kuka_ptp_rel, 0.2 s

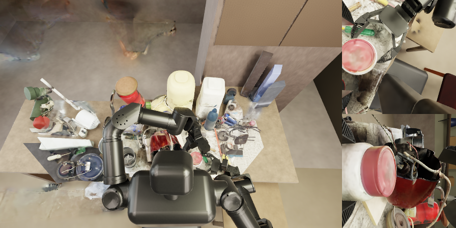R joints 46 -31 -12 -120 -21 -15 62, 226 -160 52, 33 93 -17, 94 -34 0, 86. L joints 61 175 72 -106 51 15 -60, 231 -144 178, -35 -15 -92, -40 92 0, 94. Camera -88 2 1229, 49 0 -87, -1 -100 0

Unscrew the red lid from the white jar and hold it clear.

R: GRIP(70.4)
L: PTP_REL {A1 3.92, A2 0.74, A3 -0.49, A4 0.09, A5 -3.11, A6 1.18, A7 1.60}
L: GRIP(94.1)
